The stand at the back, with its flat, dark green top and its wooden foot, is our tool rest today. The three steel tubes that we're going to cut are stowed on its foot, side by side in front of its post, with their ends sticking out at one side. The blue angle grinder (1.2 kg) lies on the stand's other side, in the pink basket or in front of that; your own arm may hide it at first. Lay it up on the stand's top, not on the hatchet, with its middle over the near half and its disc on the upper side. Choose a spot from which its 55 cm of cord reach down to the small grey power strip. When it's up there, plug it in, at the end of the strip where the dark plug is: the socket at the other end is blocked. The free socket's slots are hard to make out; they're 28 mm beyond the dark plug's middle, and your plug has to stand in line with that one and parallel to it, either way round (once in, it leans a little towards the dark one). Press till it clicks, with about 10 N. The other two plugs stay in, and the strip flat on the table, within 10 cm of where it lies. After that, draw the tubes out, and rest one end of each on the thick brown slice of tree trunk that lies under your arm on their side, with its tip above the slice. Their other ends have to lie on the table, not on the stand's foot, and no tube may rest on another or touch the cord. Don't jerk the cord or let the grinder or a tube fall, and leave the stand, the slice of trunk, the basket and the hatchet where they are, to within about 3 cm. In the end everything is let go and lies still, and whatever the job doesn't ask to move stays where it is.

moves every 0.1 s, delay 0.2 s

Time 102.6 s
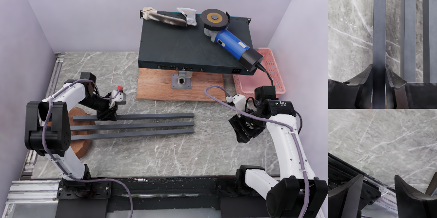C559 R581704344484596524583500556049 L458724374567574506515494401018

hold
L499499500501500501519
L499499500501500501519
L499499500500500501518
L501501497
L503503495497501500500
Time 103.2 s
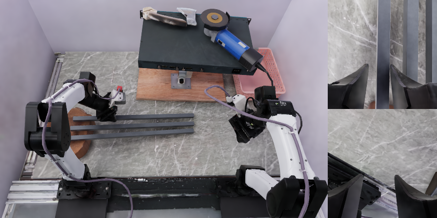C559 R581704344484596524583500556049 L457723375566575508516497401035

L503503495497501499500
L503503495497501499500
L503502495497501499500
L503502495497500499500
L503492496497500499500
L502481497
L503464499499498498500
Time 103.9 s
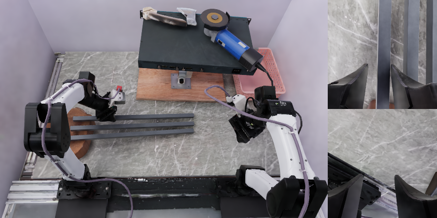C559 R581704344484596524583500556049 L457723374566575508516496401036

L503447502501496497500
L503441502503487495500
L503440500505479492500
L504447498504474490500
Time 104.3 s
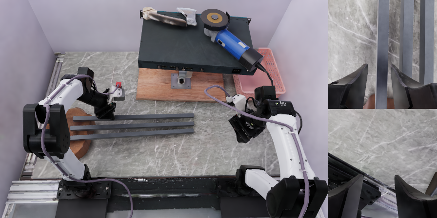C559 R581704344484596524583500556049 L457716375566575508518495402036

L504453500504472489500
L503468502502475489500
L502478504501479491500
L501488506501486493500
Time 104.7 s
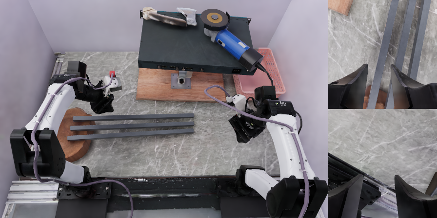C559 R581704344484596524583500556049 L457698374566569529540500408036

L500493507501491496500
L500497507501494498500
L499498506502496499500
L499498506503497499500
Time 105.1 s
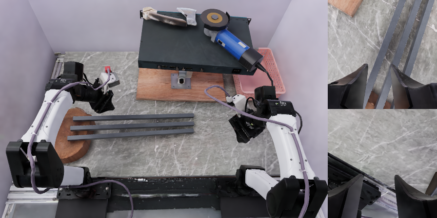C559 R581704344484596524583500556049 L457695375566567534549497413036

L499498506503497500500
L499498505503498500500
L499497504503498500500
L499498502
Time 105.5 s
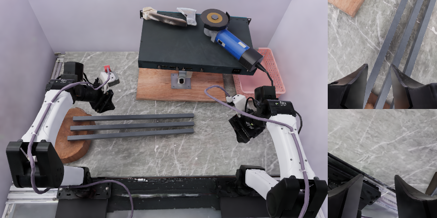C559 R581704344484596524583500556049 L457695376566566536551497414036

hold
hold
hold
hold
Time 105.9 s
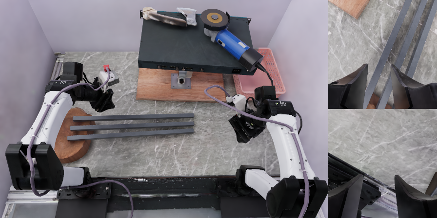C559 R581704344484596524583500556049 L457694376565565539552499414036

hold
L501491506500499497500
L502481512501497494500
L503460525503494488513
L506439538506491482513
L510422549508489476520
L513415552508489472512
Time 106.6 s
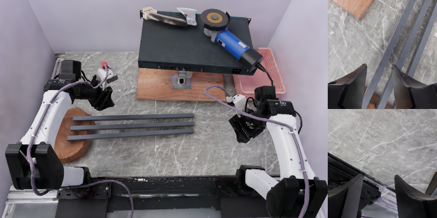C559 R581704344484596524583500556049 L456690379565563542556497417044

L517417557508489470518
L519419563508489469510
L524431572508489470514
L528439579508489471508
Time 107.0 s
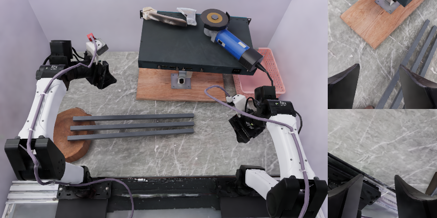C559 R581704344484596524583500556049 L458668395570544557566491426065

L533450585509490473511
L535456589510489475506
L533458592511487477509
L530458592512486477505
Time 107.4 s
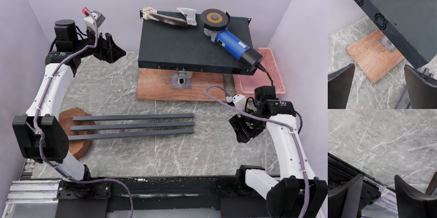C559 R581704344484596524583500556049 L465656418572524566570475433079

L529461582512487481506
L528466572511489484500
L528473556509492489500
L528479546508494493500
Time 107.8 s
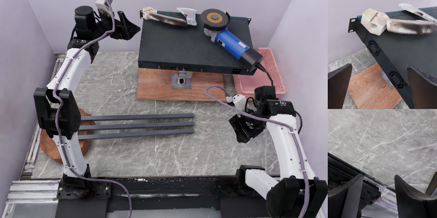C559 R581704344484596524583500556049 L475651446566506575571465440087

L527486538506496496500
L527491535504497497500
L523497530502497498500
L520503525
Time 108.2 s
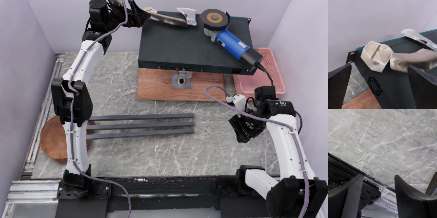C559 R581704344484596524583500556049 L484646459565497576571465439087

L512506515
L507504509
L503504504
L502504504
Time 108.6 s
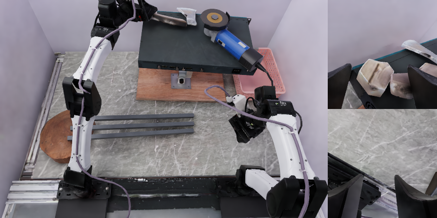C559 R581704344484596524583500556049 L488646464564496577571464439088

L503504504
L503504504
L503503504
L502503503
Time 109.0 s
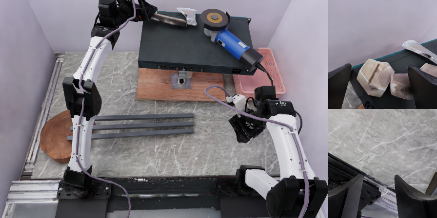C559 R581704344484596524583500556049 L488646464563497577571463440088

L502503501
L501503500
L501503500
L501503500
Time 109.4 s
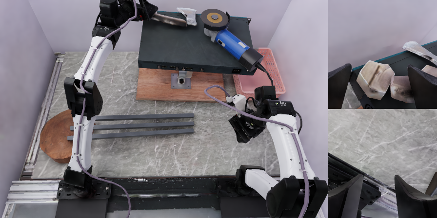C559 R581704344484596524583500556049 L489646465563496578572464441088

L501503500
L501503500
L500503500
L501503500
L501503500
L500503500
L501503500
L501503500
L500503500
L500503500
L500503500
L500503500
L500503500
L502503500496501497500
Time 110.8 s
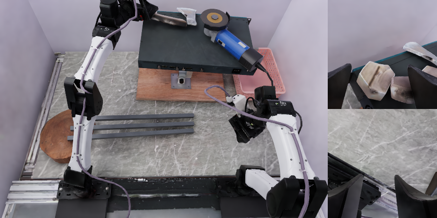C559 R581704344484596524583500556049 L489646465563496578572464440088

L503502500493501493500
L506502499491501491500
L508500498491501491500
L509499497493501493500
L511498495496501495500
L512497494498501496500
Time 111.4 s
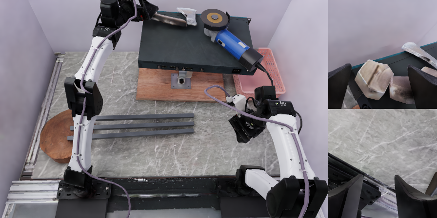C559 R581704344484596524583500556049 L489647465562497578570457443088

L513496493498501497500
L513496491
L514495489
L514495488
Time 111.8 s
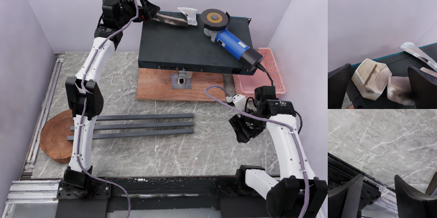C559 R581704344484596524583500556049 L491647465562497578569454444088

L516495486
L517495485
L518495484499503499500
L517495486498503499500
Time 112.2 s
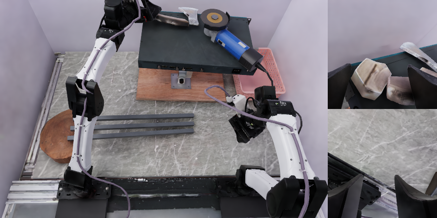C559 R581704344484596524583500556049 L492647464560496580570454445088

L514495487498503499500
L512495489498504499500
L510496489498504499500
L510496490498504499500
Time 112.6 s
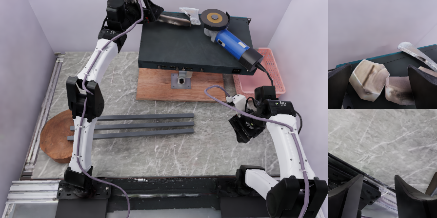C559 R581704344484596524583500556049 L494647463560496580570454445088

L510496490498504499500
L510496490498504499500
L509496490498503499500
L507497492498503500500
L505497494498503499500
L502497496
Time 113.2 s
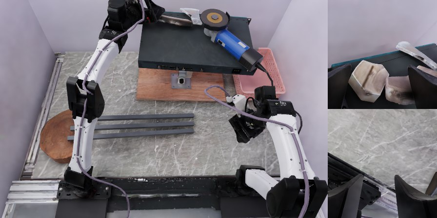C559 R581704344484596524583500556049 L496647461561497579570455445088

L502497497
L502497497
L498492500499501499500
L494488504500500500500
L489481500
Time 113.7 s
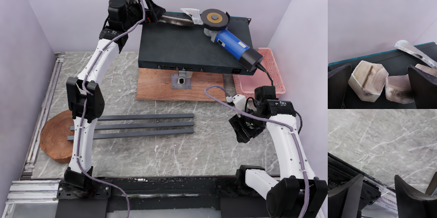C559 R581704344484596524583500556049 L496647461562497579569454444088

L482475500504498500500
L472473494506496502500
L463467486507494504500
L453470470507492511500
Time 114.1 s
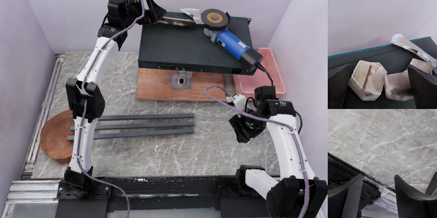C559 R581704344484596524583500556049 L497647458565503576568451445088

L442472459508489517500
L433472451510486524500
L428474448512485529500
L426478453512483531500
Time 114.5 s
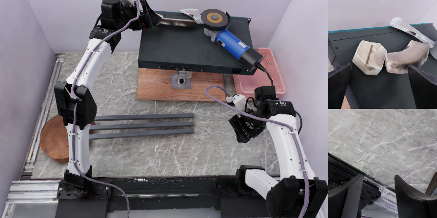C559 R581704344484596524583500556049 L491648446564515575572454448088

L425486457511482532500
L431492468510483530500
L436498476508484527500
L445497488508485522500
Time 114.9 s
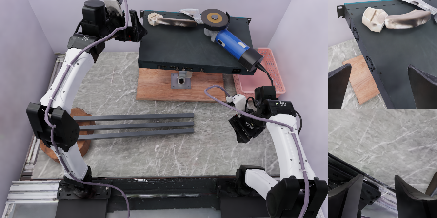C559 R581704344484596524583500556049 L477644425555527579583474451088

L452496495508486519500
L461492505509488514500
L467488511509489510500
L472485515510490507500
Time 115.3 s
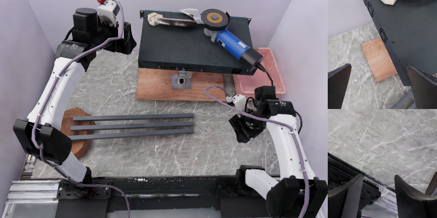C559 R581704344484596524583500556049 L468647414545538581589490456088

L474483516511491505500
L475481517512491504500
L475480517512491504500
L478480516511492503500
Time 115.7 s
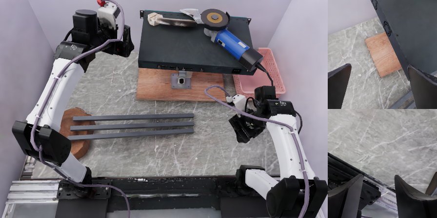C559 R581704344484596524583500556049 L467649414543540581590492456088

L486479513511494502500
L494481509509497500500
L499484506507499499500
L501488503505500499500
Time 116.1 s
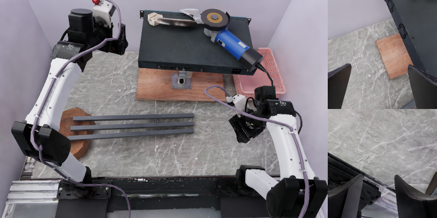C559 R581704344484596524583500556049 L460646417535537586593498463088

L502494502
L502498501
hold
L502501499
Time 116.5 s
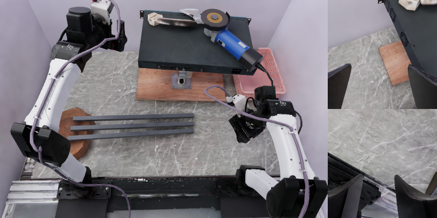C559 R581704344484596524583500556049 L460643418535533588593500463088

L502502499
L501502499
L501502499
L502502499
L501502499
L501501499
L501501499
L501501499
hold
L501501499
L509503507501505498500
L516505516503510497500
L528508530507517494500
L538513544510523492500
L544517554512527491500
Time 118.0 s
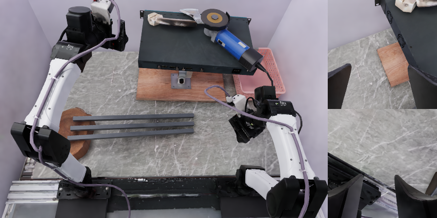C559 R581704344484596524583500556049 L462642419539531587591499459088

L546517557514529490500
L544509551515529490500
L541496545518528489500
L532485532517523491500
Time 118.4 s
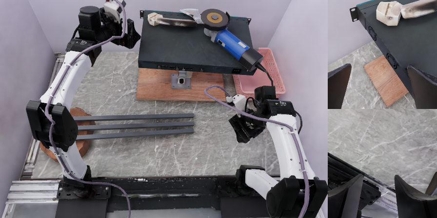C559 R581704344484596524583500556049 L477653435563522575578493437088

L524483523515518492500
L514486512510512494500
L507490506507507496500
L502495504503504497500
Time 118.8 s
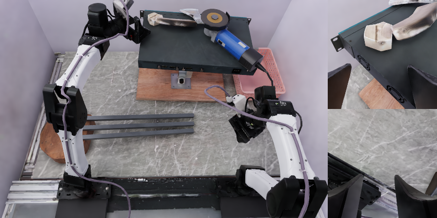C559 R581704344484596524583500556049 L486650443577508564564497423088

L500498505502502498500
L499500506
L498501506
L498503506
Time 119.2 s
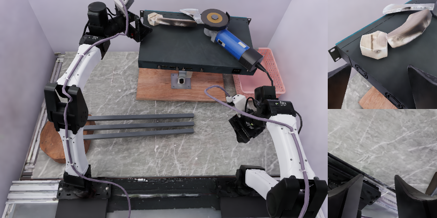C559 R581704344484596524583500556049 L487648442579505562562499421088

L498504504
L499503503
hold
hold
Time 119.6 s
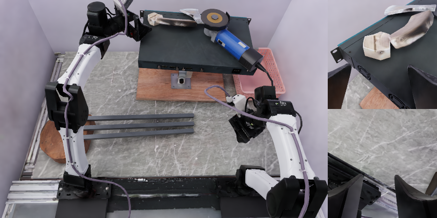C559 R581704344484596524583500556049 L486649444579504561561498421088

hold
hold
hold
L506502505499502501495
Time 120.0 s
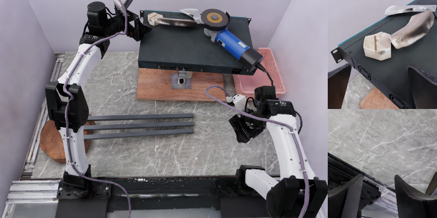C559 R581704344484596524583500556049 L486649444579503561561498421088

L511505510498505502495
L517508515497507504490
L520518516494509505493
L521523513492509506490
L520525509491509506495
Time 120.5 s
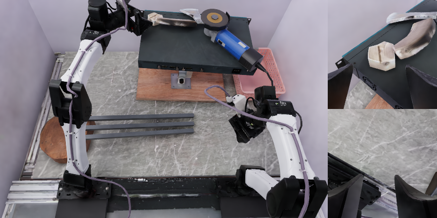C559 R581704344484596524583500556049 L489646450581502558558501419078

L516522501492507506500
L512519495493505505500
L509518492493503504500
L508515493495502503500
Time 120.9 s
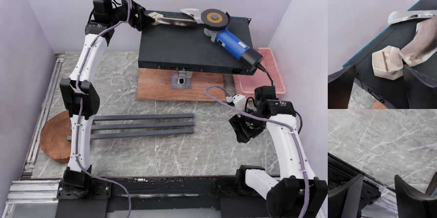C559 R581704344484596524583500556049 L492648454584505554554500416073

L506511495496502502500
L505510495497502502500
L505510496497502502500
L504507497
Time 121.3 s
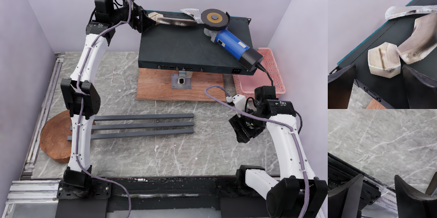C559 R581704344484596524583500556049 L493650453585508553553498415073

L502505498
L500503500
hold
hold
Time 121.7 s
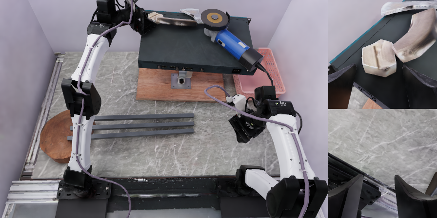C559 R581704344484596524583500556049 L494652452585510551552498414073

hold
L500502501500499500493
L501505502500499500493
L502505502500499500491
L503503504
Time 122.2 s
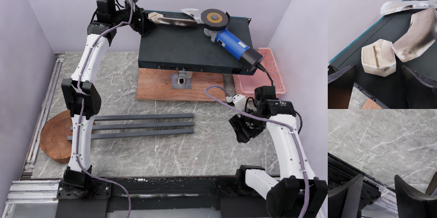C559 R581704344484596524583500556049 L494653452585511551551497414067

L504503503
L505503504
L505502504
L503502505
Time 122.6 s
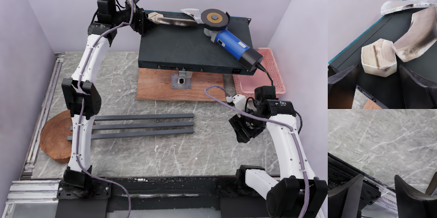C559 R581704344484596524583500556049 L495653452586510551551498414063

L502502504
L500502503
L500502503
L500502503498498500479
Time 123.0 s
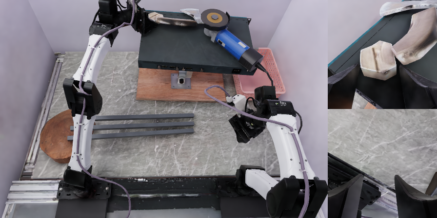C559 R581704344484596524583500556049 L496653452586510550551499414063

L500502502498498500479
L500502502498499500485
L500502501499499500492
L500502501499499500492
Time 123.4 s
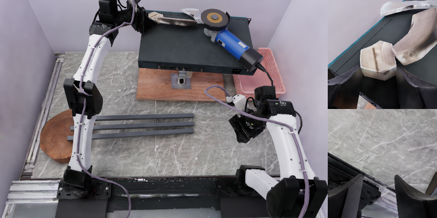C559 R581704344484596524583500556049 L496653453586510551551499414051

L500502500499499500492
L500502500
hold
L500502500
hold
L500502500
hold
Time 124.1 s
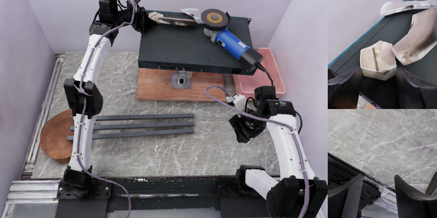C559 R581704344484596524583500556049 L496653453586510551551499414051

L500502500
L500502500
L500502500
hold
